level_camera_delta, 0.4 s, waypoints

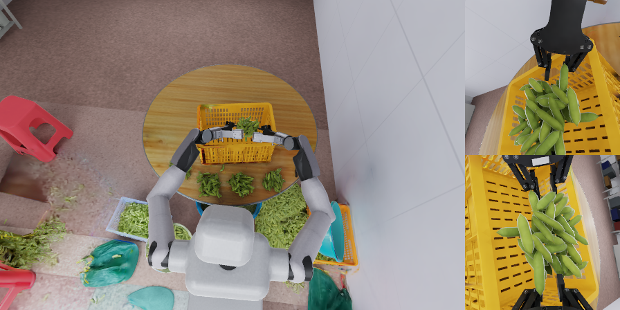R 172 1049 767, -49 56 67, 15 -70 70, 18. L 43 1046 781, 61 53 59, 8 70 -71, 18. Camera 1309, 2 86 51, 100 -2 0

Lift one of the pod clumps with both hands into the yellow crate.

R491507518502498501500 L509507515496502500501
